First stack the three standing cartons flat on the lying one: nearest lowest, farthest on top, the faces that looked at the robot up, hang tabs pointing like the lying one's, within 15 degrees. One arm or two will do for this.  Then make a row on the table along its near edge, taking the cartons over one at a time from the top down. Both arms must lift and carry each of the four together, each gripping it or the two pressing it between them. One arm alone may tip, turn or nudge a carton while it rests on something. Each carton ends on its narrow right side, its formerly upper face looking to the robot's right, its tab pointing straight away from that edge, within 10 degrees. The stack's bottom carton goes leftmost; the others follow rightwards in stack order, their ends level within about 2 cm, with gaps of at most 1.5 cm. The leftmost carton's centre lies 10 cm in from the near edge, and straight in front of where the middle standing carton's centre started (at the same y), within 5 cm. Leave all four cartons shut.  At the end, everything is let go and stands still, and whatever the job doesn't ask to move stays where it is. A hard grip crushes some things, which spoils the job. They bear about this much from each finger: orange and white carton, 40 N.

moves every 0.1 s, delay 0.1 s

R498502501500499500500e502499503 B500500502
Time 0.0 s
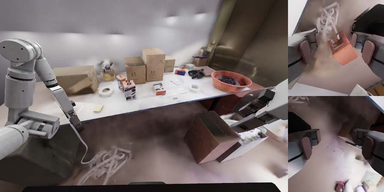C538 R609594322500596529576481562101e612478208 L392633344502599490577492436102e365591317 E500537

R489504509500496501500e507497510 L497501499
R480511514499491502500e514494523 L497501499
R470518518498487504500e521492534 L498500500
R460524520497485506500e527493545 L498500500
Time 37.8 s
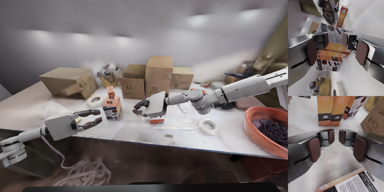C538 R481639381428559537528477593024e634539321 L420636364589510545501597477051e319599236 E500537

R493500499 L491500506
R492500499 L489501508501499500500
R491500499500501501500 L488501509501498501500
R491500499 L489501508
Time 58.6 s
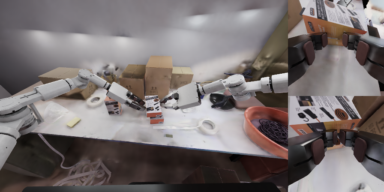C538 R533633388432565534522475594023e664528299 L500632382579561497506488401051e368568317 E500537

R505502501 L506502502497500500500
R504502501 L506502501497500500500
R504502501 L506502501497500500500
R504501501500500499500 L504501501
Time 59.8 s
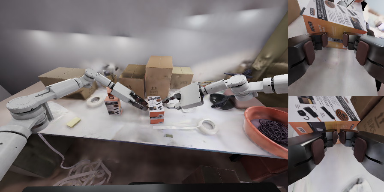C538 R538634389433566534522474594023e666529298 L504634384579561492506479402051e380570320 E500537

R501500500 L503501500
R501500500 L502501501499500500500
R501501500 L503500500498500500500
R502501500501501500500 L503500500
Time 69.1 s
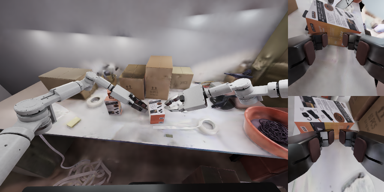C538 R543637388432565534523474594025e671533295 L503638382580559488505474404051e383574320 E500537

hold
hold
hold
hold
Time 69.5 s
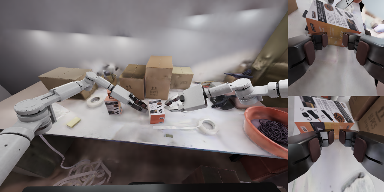C538 R543637388432565534523474594024e671533295 L503638382580559488505474404051e383574320 E500537

hold
hold
hold
hold
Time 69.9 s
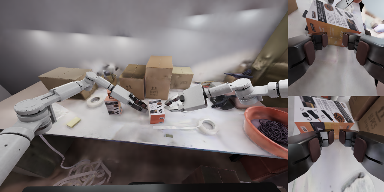C538 R543637388432565534523474594025e671532295 L503638382580559488505474404051e382574320 E500537

hold
R501494501499499500500 L495498497504501501500
R501489501 L492496494508502503500
R501486503499499500500 L490493492509502504500
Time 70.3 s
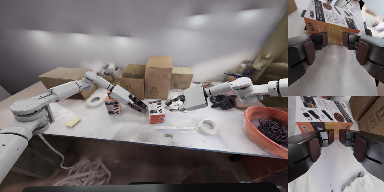C538 R544636388432565533522475594024e670532295 L502638381579561489504478403051e379572319 E500537

R500490502 L493495495506502503500
R498491503 L492496495506501501500
R496490501 L490496494509501501500
R495490501499499501500 L489495491509501502500
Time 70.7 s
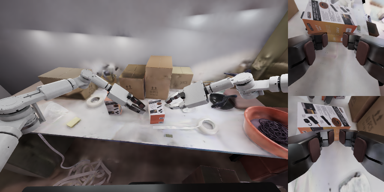C538 R543632388432566532521476595024e669529295 L498636378576565495503489401051e369568317 E500537

R495490502 L489494493509500502500
R494491502 L488496493509501501500
R492493501 L487496493508501500500
R490493501 L487497493508500500500
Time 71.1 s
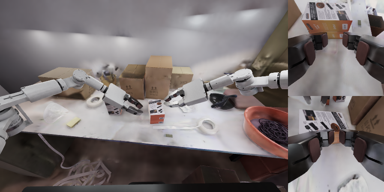C538 R541628389431565531520477595024e667527296 L493635375575567502502502400051e357565311 E500537

R490493501 L488497494509500500500
R490494501499500501500 L487497494508500500500
R490496501 L486498494508500499500
R489496501 L486498495508500499500
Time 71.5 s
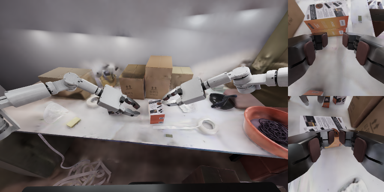C538 R537626389430565530521478595024e664525297 L488633373575566511502515401051e347566304 E500537

R488496501 L486499494507500499500
R492497501 L492499497505500499500
R492498500 L491500497504500499500
R490499501 L488500496506501499500
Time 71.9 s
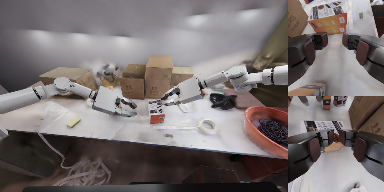C538 R533624389430565530520478595024e662524299 L483633371575563517502524403051e339568297 E500537

R488499501500501501500 L486500496506501499500
R488498500 L486500496506500499500
R489498501 L485500497507500499500
R491499500 L489501497504501499500
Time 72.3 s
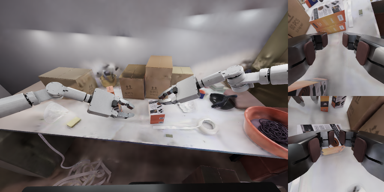C538 R529624391430565531522478595024e660524301 L478632369576560522501533406051e333570291 E500537

R491500500 L489501497504501499500
R489500500 L487501498505500498500
R488500500 L486501498505500498500
R488500501500501501500 L486502497505501499500
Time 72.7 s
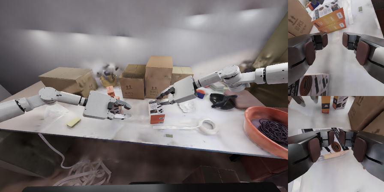C538 R524623390430565531522478595024e657524303 L473633368578557526501540409051e328574283 E500537

R488500501 L486501497505501499500
R490501500 L486502498504501499500
R490501499 L487502498504501499500
R489501500 L486502499504501498500
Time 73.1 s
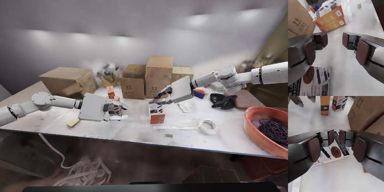C538 R520623391430564532523478595024e655523304 L467633367579554529500547412051e324577276 E500537

R489502500 L485502499504501498500
R490502500 L486503499504500499500
R489501501500500501500 L485503499504500499500
R489501501 L485502499504501499500
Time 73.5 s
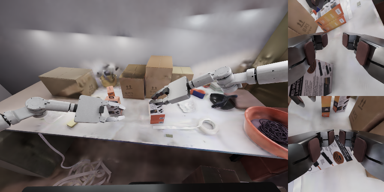C538 R515624391430564531523479595024e652524306 L461634367581550531499553415051e321580269 E500537

R489502500 L486502499504501499500
R493501500 L491502500
R493501500 L490503500502500499500
R491501501500501501500 L488501500504501499500
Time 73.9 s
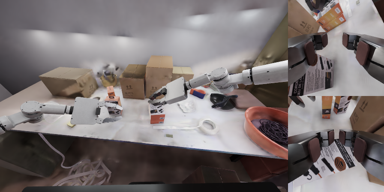C538 R512624390429563531523479595024e650525308 L457634366582547532499558419051e319582264 E500537

R490502500 L486503501504501499500
R490503500 L485503501503501499500
R490502500 L485503500503501499500
R489502500 L485502501504501499500
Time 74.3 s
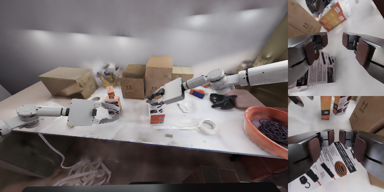C538 R508625391429563532524479595024e648526310 L451634367583544534498563422051e318584259 E500537

R489502500501500501500 L486503501504501499500
R493502500 L490502501
R493503500 L490503501502500500500
R491502500 L488502502504501500500
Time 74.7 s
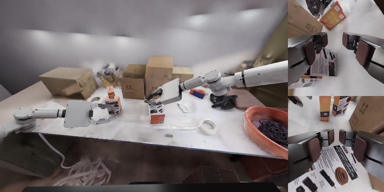C538 R504626392429562533525479594024e646527312 L446635367584541535498567426051e317585255 E500537

R490503500 L486502502503501499500
R490503500 L485502502503500499500
R490503500 L486503502504500499500
R490503501500501501500 L486503502504501499500
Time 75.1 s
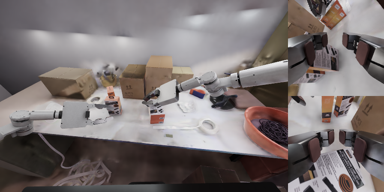C538 R500627391428562532524478595024e643528313 L441635368585538536498571430051e316586252 E500537

R490503501 L485503503503501500500
R494502499 L491502502
R494502500 L492501503502500500500
R491503501 L489501504504500499500
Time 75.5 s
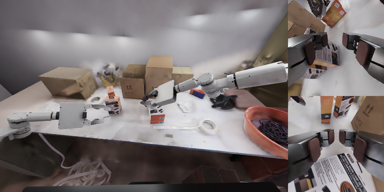C538 R497628392428561533525479594024e641529315 L436636369586536537497574433051e316587250 E500537

R489504500 L487502504504499500500
R489504500501500501500 L486503504503499500500
R490504500 L486502505504500500500
R490504500 L487503505504500500500
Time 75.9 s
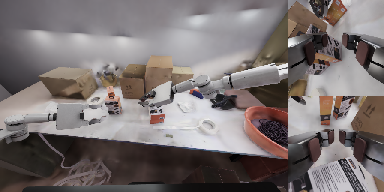C538 R493630393428560534527478594024e638531317 L430636371586534539498578438051e316587248 E500537

R489504500 L487502505504500500500
R491503500 L489502504503500500500
R491503500 L490502505503500500500
R490504501501500501500 L489502507504499500500
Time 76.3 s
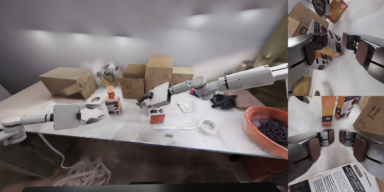C538 R488631392428560534526478594024e635533319 L424637373585532541498582442051e316588247 E500537

R489505500e495510505 L488502508504499500500
R489506500 L488502508504499500500
R489504501 L489501509504499500500
R489505500 L489502508504499500500
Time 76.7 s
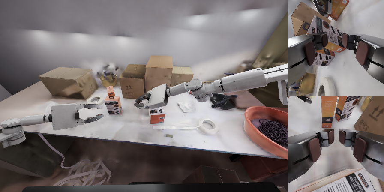C538 R484633392427559534526478594024e633536321 L419638376585529544498585448051e316589247 E500537

R489504500500500501500 L489502508504499500500
R492503500 L493502505
R493503500 L495501507503500500500
R491504501501500500500 L493501510504500501500
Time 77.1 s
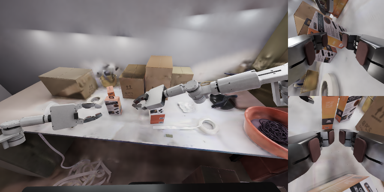C538 R480635392427559534527478594024e630538322 L415638379584527547498588452051e317591247 E500537

R490504500 L492501511504499501500
R490504500 L493500511504499500500
R490504500500501501500 L494500511503499500500
R491504500 L494502510503500500500
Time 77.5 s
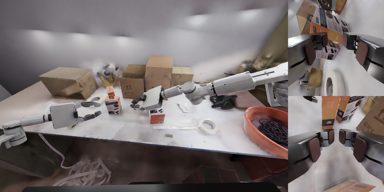C538 R476636393427558535527477594024e627540323 L412638384584525549498590457051e318593249 E500537

R493503499 L495501508503500500500
R493503500 L496501508503499500500
R494503500 L496501507
R495502500 L496501505501500500500
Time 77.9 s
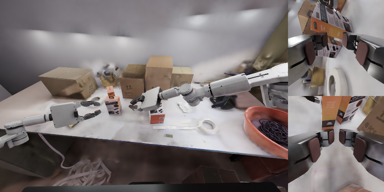C538 R473638393427558535527477593024e625542324 L410639387583523550498592461051e319596251 E500537

R496501500 L497500505502500501500
R496501500501500501500 L498500506
R496501500 L499500505501500500500
R496502499 L499500505
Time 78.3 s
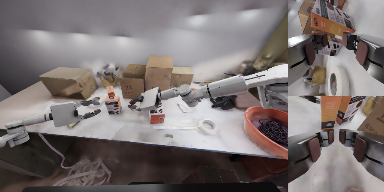C538 R471638394426557536528477593024e624544325 L409639389583522551498593463051e320597252 E500537

R497501500 L499501504501500500500
R497501500 L498500504
R498501500 L499500504501500500500
R498500501 L499500503
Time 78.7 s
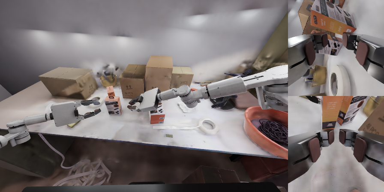C538 R470639393426557536528477593024e623545325 L408639391583522551498593464051e321598254 E500537

R498500500 L499500503
R498500500 L499500503501500500500
R498501500 L499500502
L499501502
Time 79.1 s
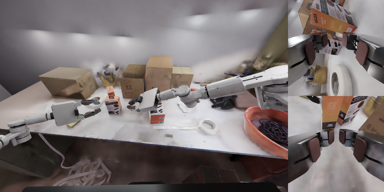C538 R469639393426557536528477593024e623545325 L408639392583521551498594465051e321598255 E500537

R499501500 L499501502
R499500500 L500500503501501500500
R498500500 L500500503
R498500500 L499500503
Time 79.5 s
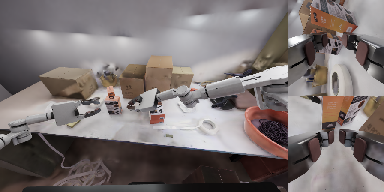C538 R469640393426557536528477593024e622545326 L408640393583521551498594466051e322599256 E500537

R498500500 L499500502
R499501500 L499500502501500500500
R498501500 L499500502
hold
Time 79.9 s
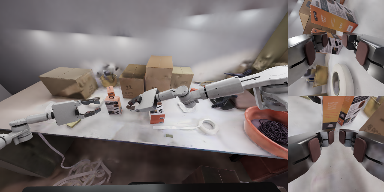C538 R468640393426557536528477593024e621546326 L407640394584520551497594467051e323599257 E500537

hold
hold
hold
hold
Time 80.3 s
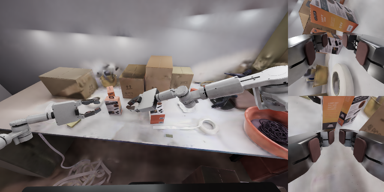C538 R468640393426557536528477593024e621546326 L407640394584520551497594467051e323599258 E500537

hold
hold
hold
hold
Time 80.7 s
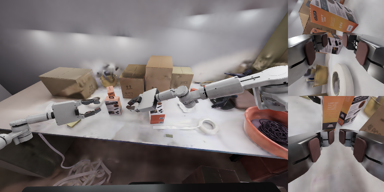C538 R468640393426557536528477593024e621546326 L407640394584520551497594467051e323599258 E500537

hold
hold
hold
hold
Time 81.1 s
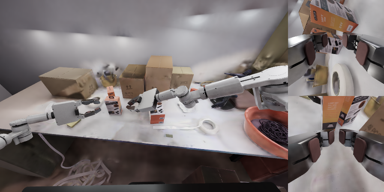C538 R468640393426557536528477593024e621546326 L407640394584520551497594467051e323599258 E500537

hold
hold
hold
hold
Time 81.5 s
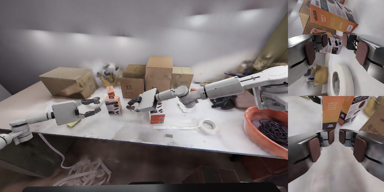C538 R468640393426557536528477593024e621546326 L407640394584520551497594467051e323599258 E500537

hold
hold
hold
hold
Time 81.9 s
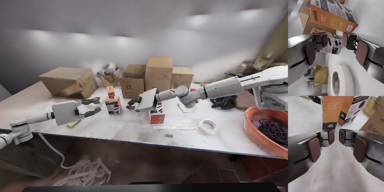C538 R468640393426557536528477593024e621546326 L407640394584520551497594467051e323599258 E500537

hold
hold
hold
hold
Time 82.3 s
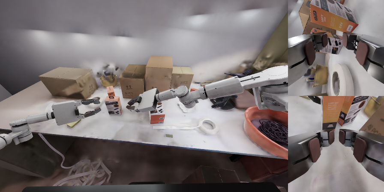C538 R468640393426557536528477593024e621546326 L407640394584520551497594467051e323599258 E500537

hold
hold
hold
hold
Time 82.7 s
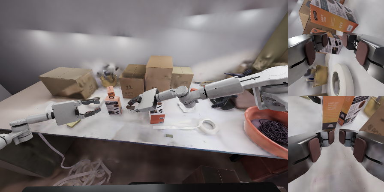C538 R468640393426557536528477593024e621546326 L407640394584520551497594467051e323599258 E500537

hold
hold
hold
hold
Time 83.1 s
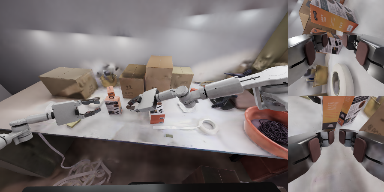C538 R468640393426557536528477593024e621546326 L407640394584520551497594467051e323599258 E500537

hold
hold
hold
hold
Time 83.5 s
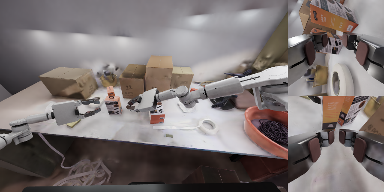C538 R468640393426557536528477593024e621546326 L407640394584520551497594467051e323599258 E500537

hold
hold
hold
hold
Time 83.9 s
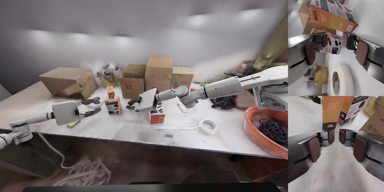C538 R468640393426557536528477593024e621546326 L407640394584520551497594467051e323599258 E500537

hold
hold
hold
hold
